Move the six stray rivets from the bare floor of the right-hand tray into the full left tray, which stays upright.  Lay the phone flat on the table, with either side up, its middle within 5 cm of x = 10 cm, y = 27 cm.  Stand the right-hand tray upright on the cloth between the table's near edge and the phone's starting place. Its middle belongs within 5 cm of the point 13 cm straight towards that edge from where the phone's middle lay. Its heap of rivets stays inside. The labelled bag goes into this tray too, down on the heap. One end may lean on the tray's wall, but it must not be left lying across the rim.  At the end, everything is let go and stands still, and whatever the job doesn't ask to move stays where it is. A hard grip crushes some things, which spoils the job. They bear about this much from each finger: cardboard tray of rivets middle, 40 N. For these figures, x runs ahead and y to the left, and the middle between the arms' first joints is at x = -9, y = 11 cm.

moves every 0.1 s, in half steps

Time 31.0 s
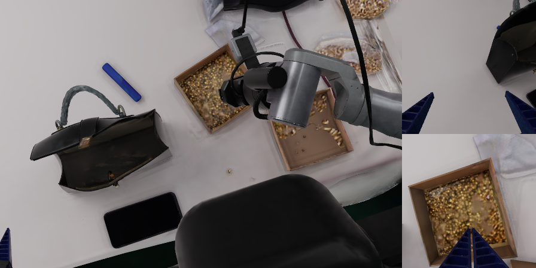C580 R514762320468590530591521537004e596695280 L397726247508559580600499491104e433672142

R501532498
R501530498
R501530498
R501522498500500500514
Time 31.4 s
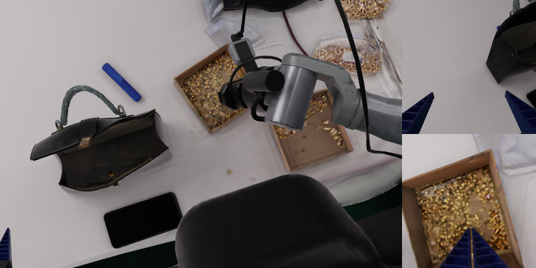C580 R514768320468590530591521537006e596697278 L397726247508559580600499491104e433672142

R502514499500500500510
R500494500500500500506
R500478500
R498468501
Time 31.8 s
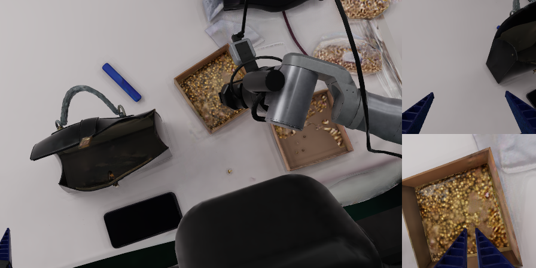C580 R515767320468590529591520536013e596696278 L397726247508559580600499491104e433672142

R498468501
R498478499
R498476501
R500472500
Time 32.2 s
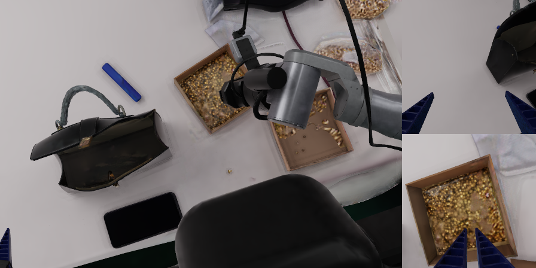C580 R515763319468590529591520536013e596695280 L397726247508559580600499491104e433672142

R497468503
R498468501
R498476501
R498490501
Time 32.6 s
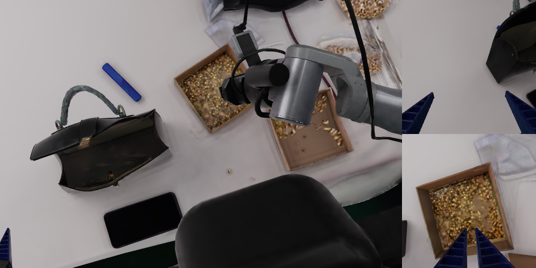C580 R515757320468590529591520536013e597693281 L397726247508559580600499491104e433672142

hold
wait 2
R524504488495496495500e513492497
R585516452487488478500e539476492
R651524413477480461500e565460482
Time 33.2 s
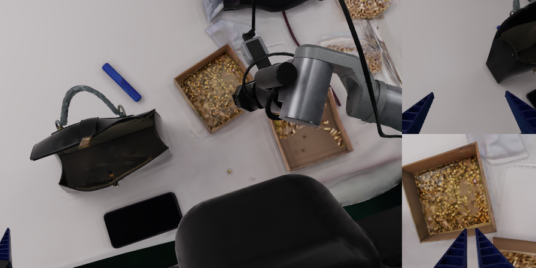C580 R523758316473593524591516539013e600690281 L397726247508559580600499491104e433672142

R679516385468474455500e572448477
R665498390467474458500e562448477
R608490425478482474500e539464483
R543494470492494490500e517484492
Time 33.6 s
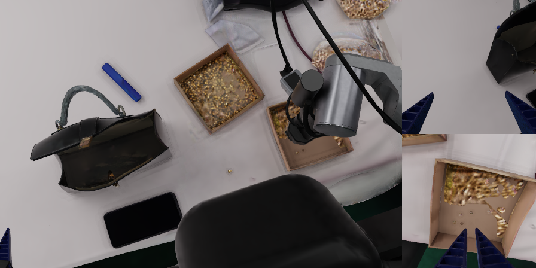C580 R555759294499600501585500553013e613681276 L397726247508559580600499491104e433672142

R508500494
hold
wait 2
R498528501e497512495
R499580502e489536485
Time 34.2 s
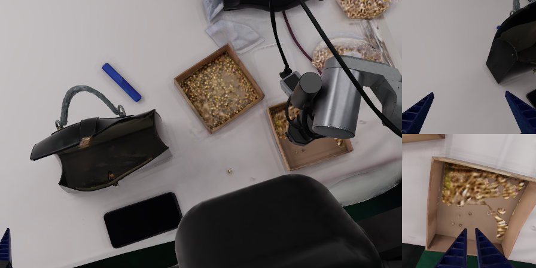C580 R555761294500600501585499553013e613681276 L397726247508559580600499491104e433672142

R503592495e489540480
R507550489e495520488
R503512497
hold
